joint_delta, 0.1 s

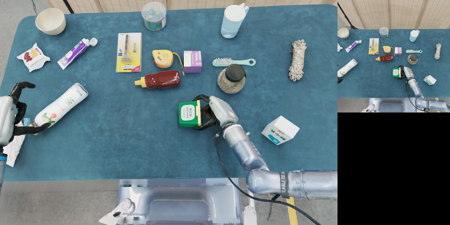R joints 38 -107 13 -84 -47 58 1, 378 -62 36, -1 92 -38, 100 2 0, 84, tips -32 80 125, -43 152 130, -41 81 83, -51 85 62, -65 76 51. L joints -6 -66 -5 -111 81 90 16, 338 355 227, 55 -39 -74, 83 26 49, 90, tips -17 72 137, -10 152 144, 11 77 95, 23 85 78, 40 86 69. Camera 150 0 715, 33 4 -94, 1 -100 -4

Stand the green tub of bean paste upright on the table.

R502552489457476504483454t500500500i500500500 L500500500500500500500505t500501500i500499500
